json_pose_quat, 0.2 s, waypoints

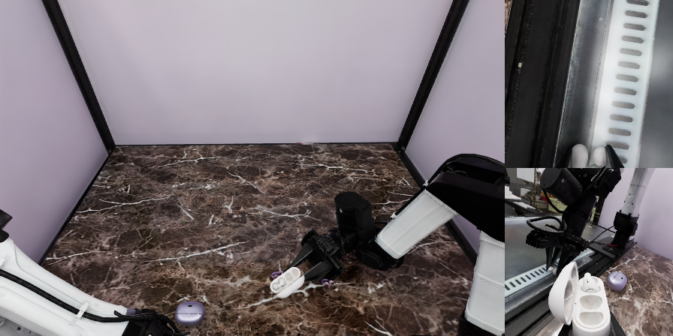R 117 -64 119, -55 84 -4, 81 54 24, 24. L -45 63 18, 7 -45 -89, -99 -17 0, 26. Camera -179 13 651, 77 0 -64, 0 -100 -1
{"right": {"position": [0.117, -0.064, 0.119], "rotation": [0.564, -0.266, -0.672, -0.400], "gripper": 0.024}, "left": {"position": [-0.045, 0.063, 0.018], "rotation": [0.152, 0.743, -0.626, 0.178], "gripper": 0.026}}

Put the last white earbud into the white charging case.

{"right": {"position": [0.115, -0.063, 0.119], "rotation": [0.566, -0.265, -0.672, -0.397], "gripper": 0.000}, "left": {"position": [-0.041, 0.068, 0.044], "rotation": [0.150, 0.757, -0.615, 0.162], "gripper": 0.023}}
